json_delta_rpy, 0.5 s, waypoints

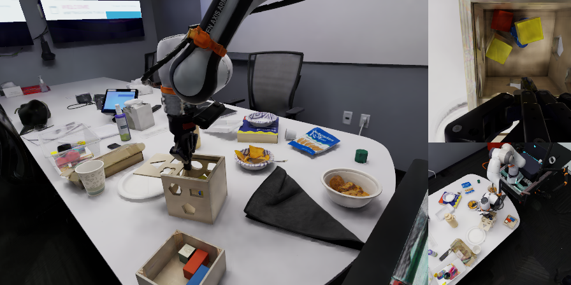R 584 210 131, 0 2 -100, -44 90 1, 0. Camera 68 550 483, 68 -60 -42, -68 -73 -8

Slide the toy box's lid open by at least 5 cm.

{"arm": {"position": {"x": 7.0, "y": 4.6, "z": -1.0}, "rotation": {"roll": -1.0, "pitch": 0.7, "yaw": 0.1}, "grip": 0.01}}
